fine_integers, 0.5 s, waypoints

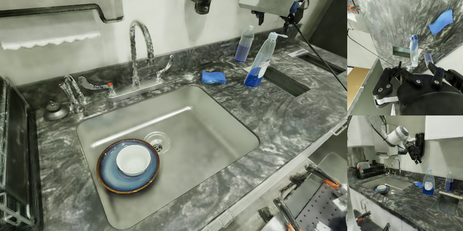R 565 -147 278, 2 -54 -84, 99 11 -5, 88. Camera 253 533 479, 54 -47 -70, -60 -80 7
56534,-14681,27790,17788,20286,-5743,8800

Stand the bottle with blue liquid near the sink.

58627,-17039,27631,18692,18738,-5902,8800
